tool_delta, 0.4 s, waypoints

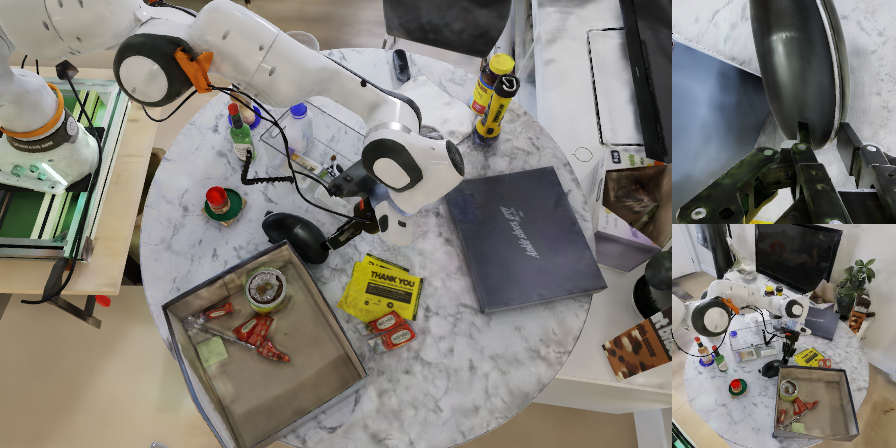R -17 928 422, -65 75 -12, 46 52 72, 26. Camera 974, 0 89 45, 100 0 0

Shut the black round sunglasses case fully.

R499498497501499500500
